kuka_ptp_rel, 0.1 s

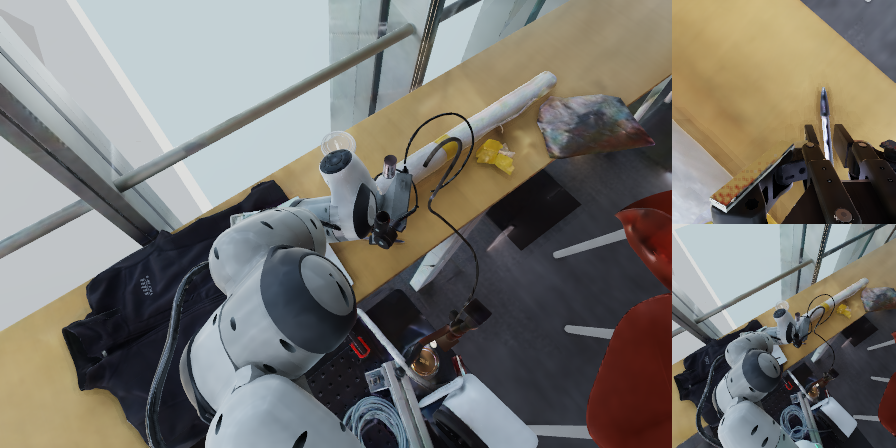R joints 11 71 -42 -97 33 144 -85, 484 -363 32, -29 -31 -91, -71 70 -1, 21. Camera 231 -21 967, 34 -24 -91, -57 -82 0

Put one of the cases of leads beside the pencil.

PTP_REL {A1 1.98, A2 -1.16, A3 -0.46, A4 -1.10, A5 -1.06, A6 0.42, A7 -0.66}
GRIP(20.8)
